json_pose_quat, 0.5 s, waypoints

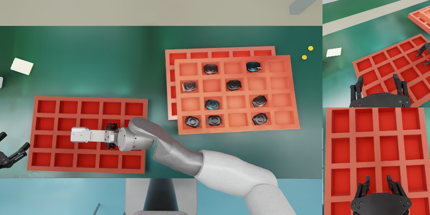R 265 200 61, 1 54 -84, 100 -2 0, 41. L 251 436 198, 74 -30 -60, -38 -93 0, 72. Camera 293 -3 735, 11 0 -99, 1 -100 0
{"right": {"position": [0.265, 0.200, 0.061], "rotation": [0.199, -0.685, -0.672, -0.200], "gripper": 0.041}, "left": {"position": [0.251, 0.436, 0.198], "rotation": [0.086, 0.877, -0.172, 0.440], "gripper": 0.072}}

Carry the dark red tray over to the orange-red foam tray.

{"right": {"position": [0.266, 0.205, 0.061], "rotation": [0.198, -0.685, -0.671, -0.203], "gripper": 0.042}}
